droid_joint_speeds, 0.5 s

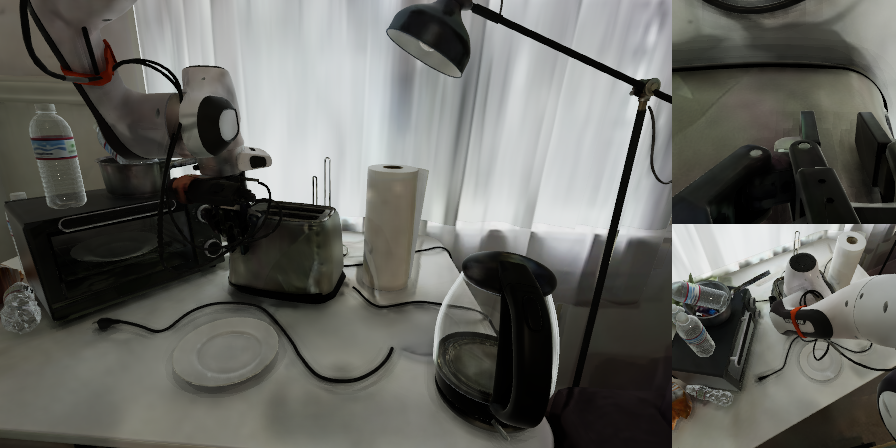R joints 1 17 9 -121 -8 148 15, 608 101 119, 17 1 -99, -1 100 0, 26. Camera 47 -304 403, 90 30 -33, 32 -95 2

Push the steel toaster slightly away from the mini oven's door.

[0.01, -0.09, 0.01, -0.06, 0.04, -0.03, 0.03, 0.71]
